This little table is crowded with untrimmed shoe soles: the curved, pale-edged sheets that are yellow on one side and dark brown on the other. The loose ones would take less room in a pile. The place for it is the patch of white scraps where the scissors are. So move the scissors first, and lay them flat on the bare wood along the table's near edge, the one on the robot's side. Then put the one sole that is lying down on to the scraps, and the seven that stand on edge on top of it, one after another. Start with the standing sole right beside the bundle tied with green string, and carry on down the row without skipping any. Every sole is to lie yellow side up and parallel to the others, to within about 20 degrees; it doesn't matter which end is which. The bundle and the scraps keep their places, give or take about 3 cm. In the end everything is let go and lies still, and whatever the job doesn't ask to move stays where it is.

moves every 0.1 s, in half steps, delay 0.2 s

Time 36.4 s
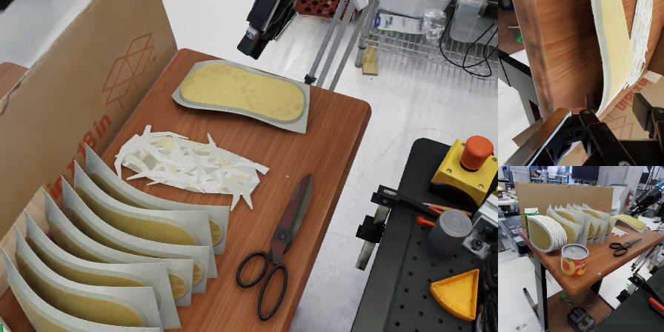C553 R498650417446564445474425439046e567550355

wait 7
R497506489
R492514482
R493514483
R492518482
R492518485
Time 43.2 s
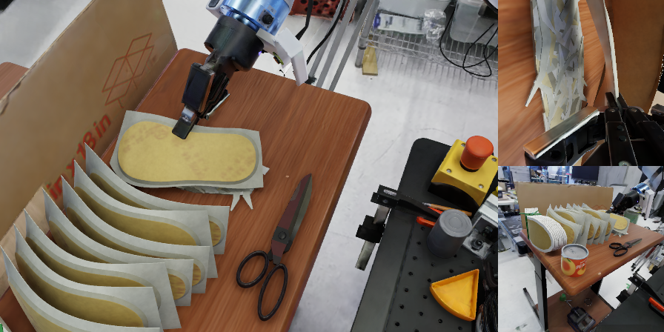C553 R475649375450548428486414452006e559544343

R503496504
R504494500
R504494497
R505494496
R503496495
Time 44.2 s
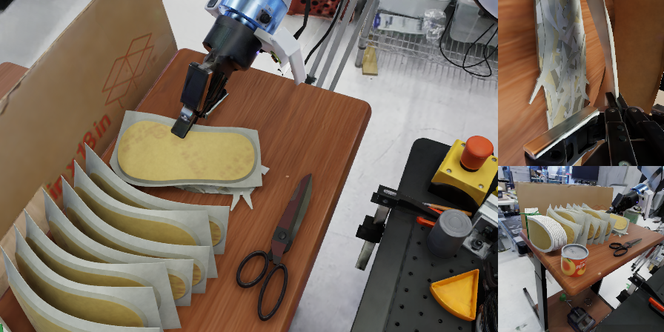C553 R475650376450548428485413453006e559546344

R503500499500500500533
R504510509504500500530
R507520517507500499520
R512526533513500498511
R514532546520498497500
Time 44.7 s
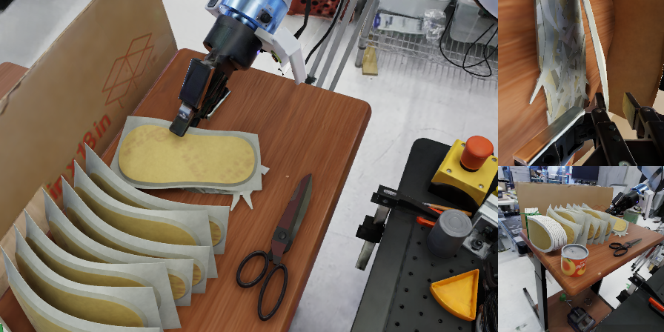C553 R475650377450548428485413453031e559546344

R517518566532498492500
R521502579542496489500
R520494568540494489500
R509448534545494488500
R503408504550494486500
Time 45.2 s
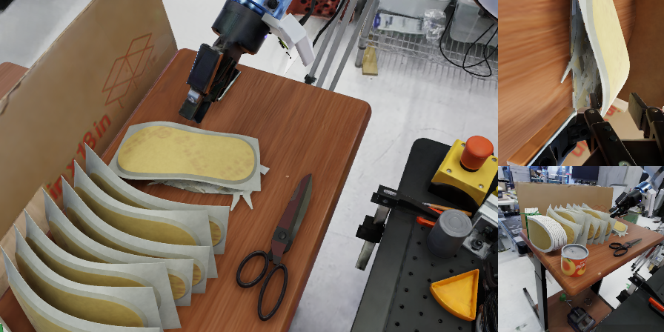C553 R478651387451558435481420443038e559544343

R495382468557496483500
R491364436557500483500
R492396409546504486500
R498436394533506488500
R505474394526506489500
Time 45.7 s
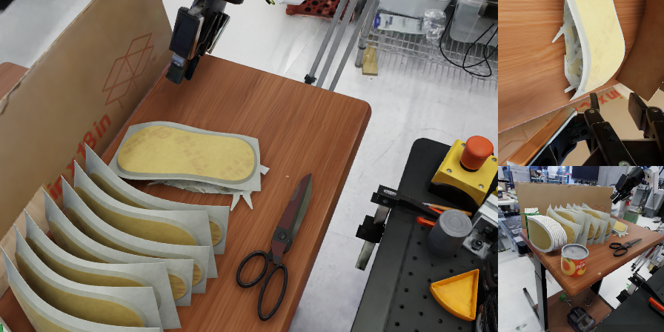C553 R474633388458579455477443421038e561530329

R516498424518504492500
R513506430515504492500
R506506429514504494500
R499506418517506493500
R499502429514504494500
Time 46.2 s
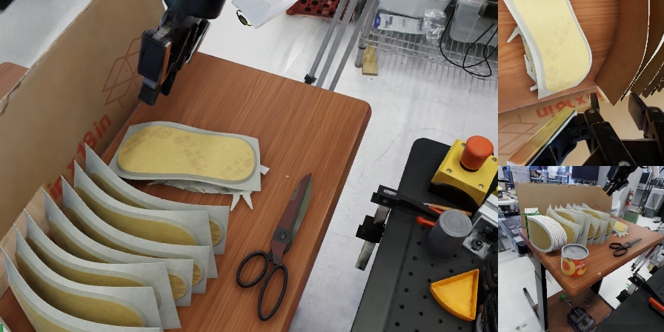C553 R469627371461586467471454416038e567518314

R496500423514502494500
R496500423516504495500
R494500418516504495500
R498500431514502496500
R496500427514502496500
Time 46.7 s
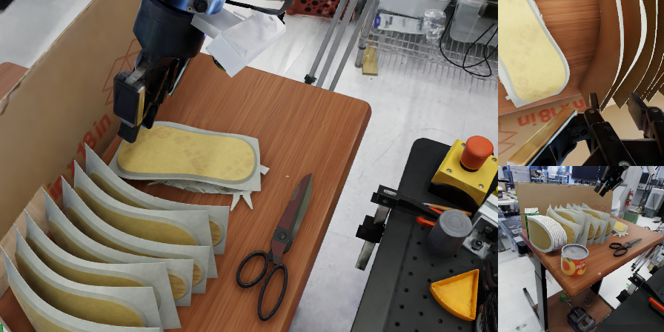C553 R465627358462589474467461414038e569515306

R494500426516504495500
R492500418518504496500
R496500432515502497500
R493500428515502497500
R493500428515502497500
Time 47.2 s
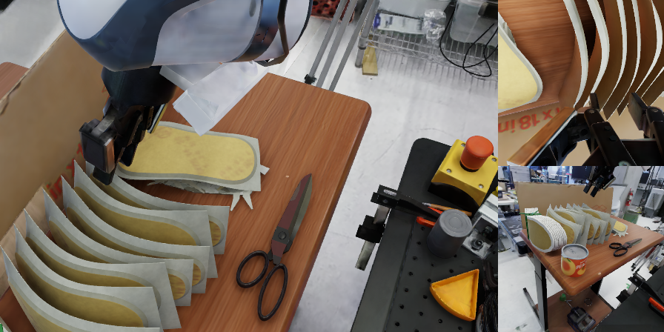C553 R460628343464592482463468413038e570513299

R490500422516502495500
R494498435514502496500
R492500434515502497500
R489502435517502498500
R485504431518502496500
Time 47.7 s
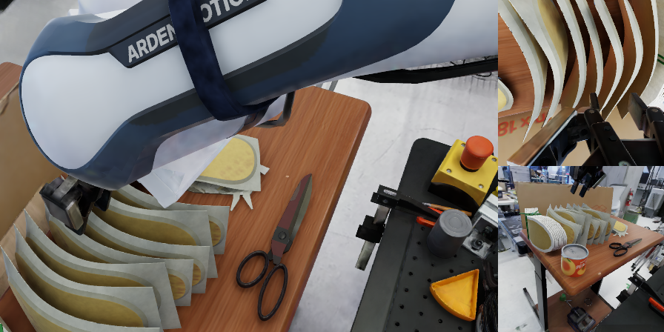C553 R456628328467594488459474412038e571513292

R487506443515502497500
R485516451515502497500
R484520462514500499500
R482522470516500500500
R482518474516498500500
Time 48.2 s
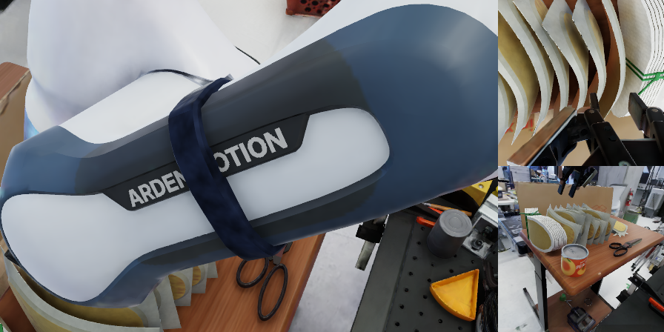C553 R453628315469595493456480412038e572514286

R483514484513498500500
R485514490512498499500
R485514494511496501500
R487514495511496501500
R486514492511496501500
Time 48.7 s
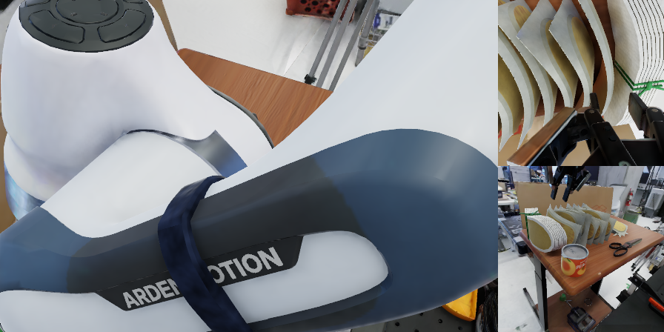C553 R452631309470595497455483412038e570516282

R487516491511496501500
R486516488511496501500
R489514492509496500500
R488510496509496500500
R491506500508496502500
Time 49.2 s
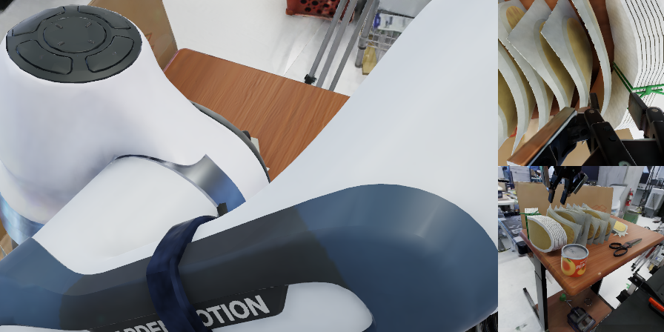C553 R451633308471596499455485412038e569517280

R493502501508496502500
R493502501508496502500
R493502501508496502500
R494502499506496501500
R496502500
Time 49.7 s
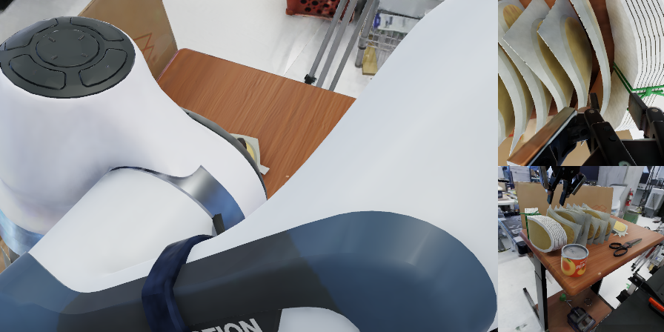C553 R450634308471596500455486412038e568518279

hold
hold
hold
hold
hold
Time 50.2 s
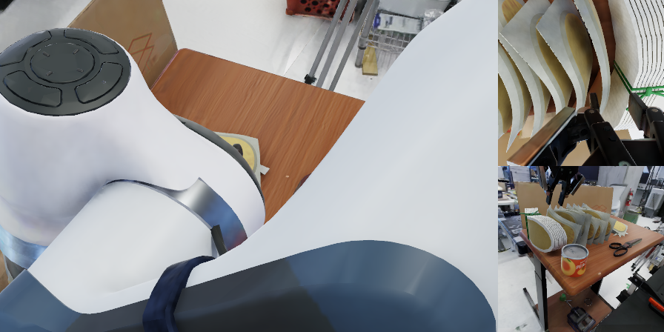C553 R449634307470596502456488411038e568519279

R497510501500502500486
R494520499500502500486
R491530500499502502490
R489538499
R490530497
R488530496
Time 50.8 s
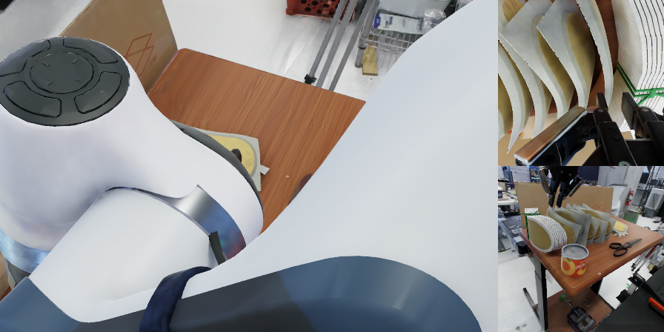C553 R449636308471596503456490411023e567520278

R487524495
R486524492495500502500
R488518493495500502500
R489518492495498502500
R489518492495498502500
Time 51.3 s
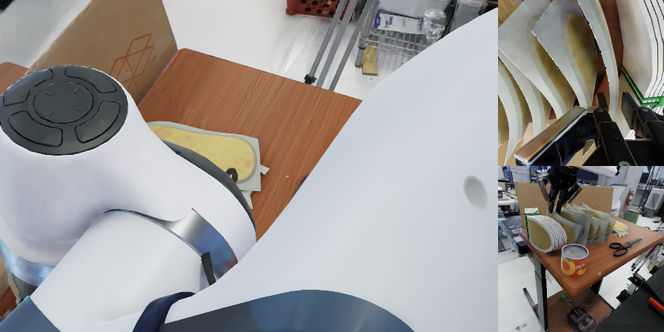C553 R448641308471596504455490411023e564522277

R489520492495498502500
R488520493495498502500
R489516494494498503500
R490510493494498503500
R492506494494498503500
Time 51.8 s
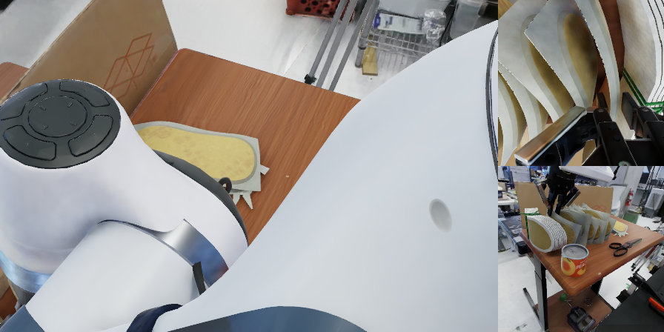C553 R447644308472596504454491411023e562524277

R493502492495496502500
R493502492496496503500
R495502493496496503500
R497504494
R498502499
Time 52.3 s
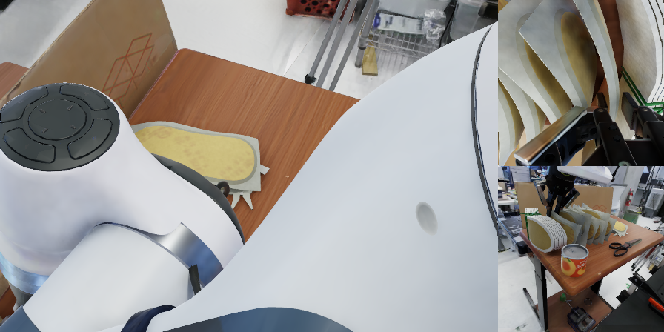C553 R447645308471596504454490412023e562525277

R498502499
hold
hold
hold
hold
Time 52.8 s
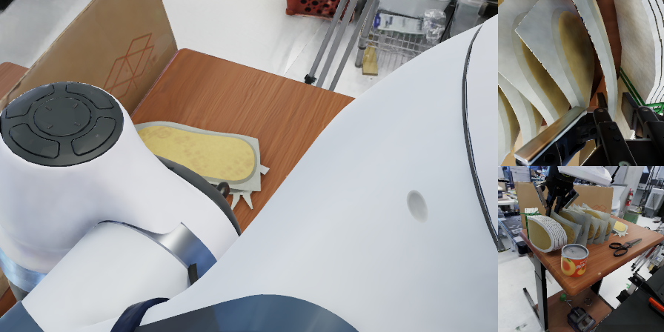C553 R446645307470595502456488411023e561525278

hold
R502498501500500500476
R502498501500500500476
R502496501495500502480
R500494500488500505490
R504454497486500506495
R509414496483500507495
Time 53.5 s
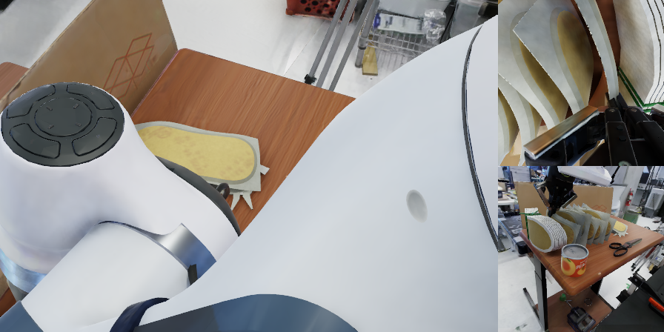C553 R446645307470595501456487411005e562524278

R515370490482500508495
R526342482477498508495
R547336498474496506495
R565344514473496504495
R579394540476494503495
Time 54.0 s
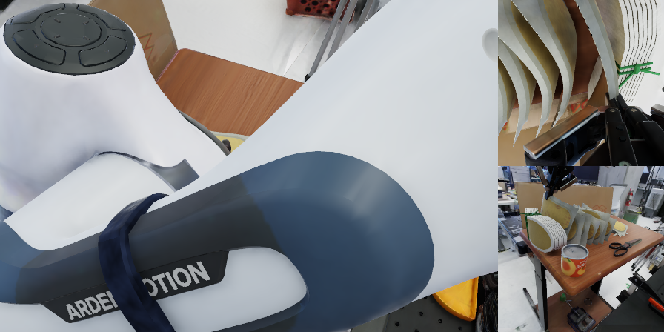C553 R442629308462592494456476413005e567518284

R587442558477494501495
R588480570479494500495
R571498549482494499495
R564504546482494499495
R561502544481494501495
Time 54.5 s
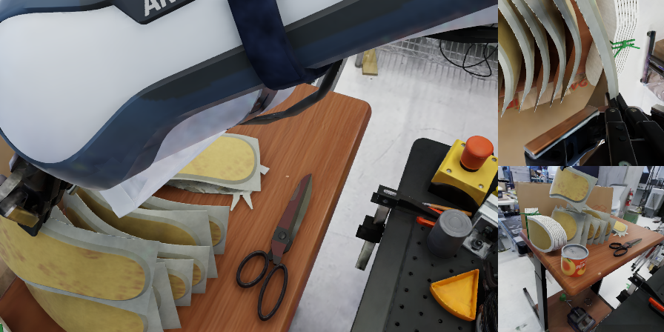C553 R450612319458589482459464417005e579508294

R564502555480494503495
R555498541483494502495
R557496546482494504495
R556494548480494503495
R560496557479494505495
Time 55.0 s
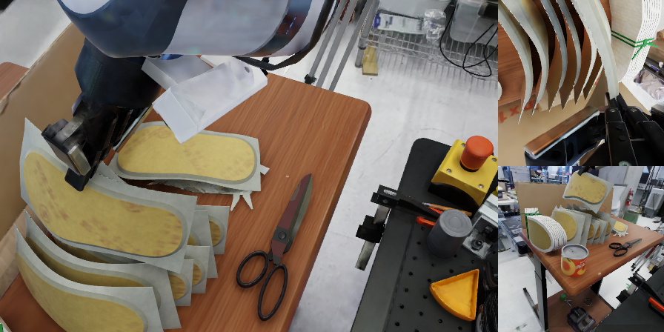C553 R457613332456586475461456419005e580507300

R553496544483494502495
R552496546482494504495
R551496548482494504495
R553498558479494505495
R545498547485496503495
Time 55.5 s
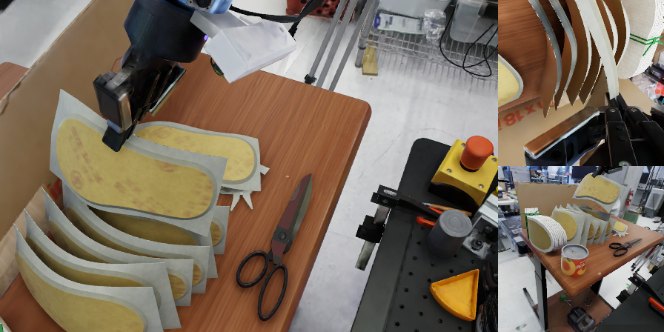C553 R465613344454582467465448422005e581507305

R541500554485496503495
R540502557482496504495
R541504567480494503495
R534506555486496501495
R533508561486496501495
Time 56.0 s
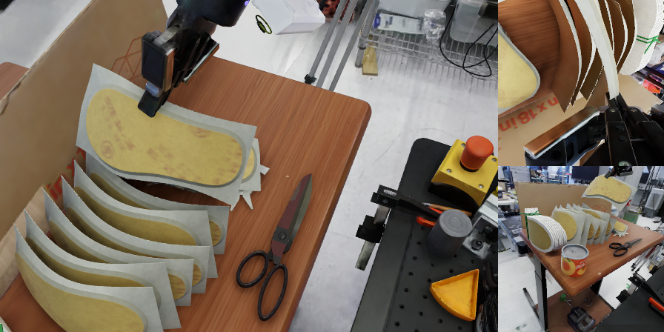C553 R473613356451576458469440427005e581508310

R533508561483496502495
R538510568480494503495
R532510555486496501495
R528530554480496503495
R523548546475496505495
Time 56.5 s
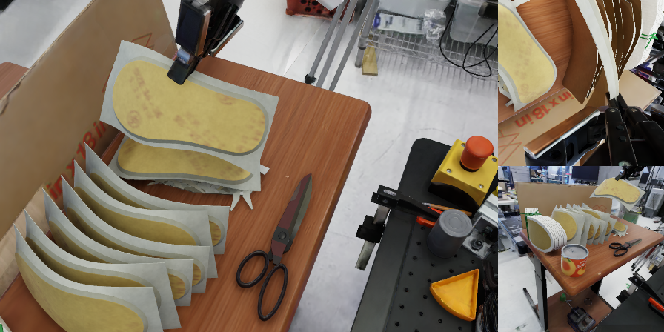C553 R479614369448570451472432432005e577512317

R522564548469494506495
R514586537469494506495
R504596522469494506495
R494594506470496505495
R490574497476496503495
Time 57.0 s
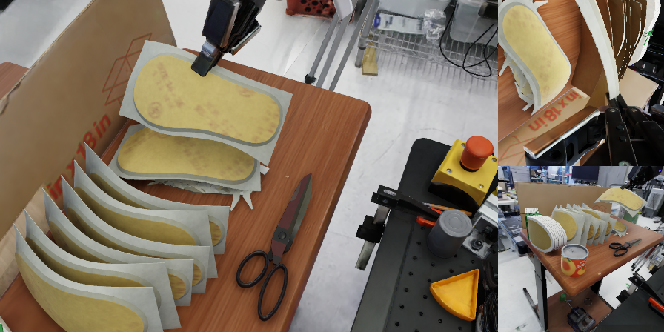C553 R484623378444559441478421442005e569521327

R491560495480494503495
R492544494483494502495
R496532495484496500495
R497526496486496501495
R499520497487496500495
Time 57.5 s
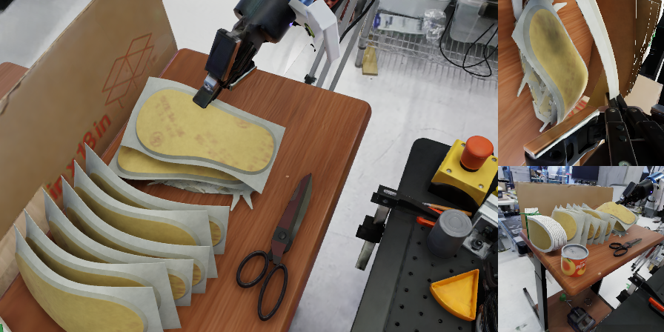C553 R483638379442549434482414452005e562533336

R500516496488496501495
R502512496489496499495
R503512495492498498495
R503512495492498498495
R504512493495498497495
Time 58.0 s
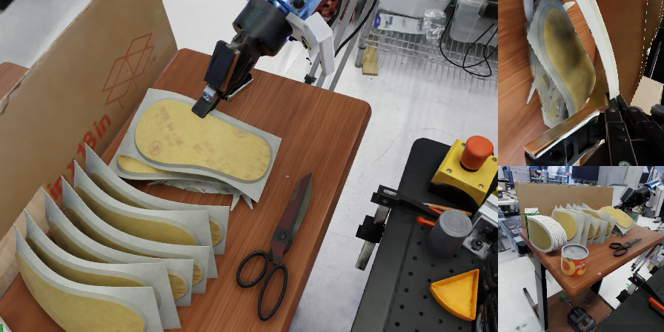C553 R482643379442545432484412456005e560538340

R504506493495496497495
R506504494495496497495
R507502495496496495495
R507502495496498495495
R507502495494498494495
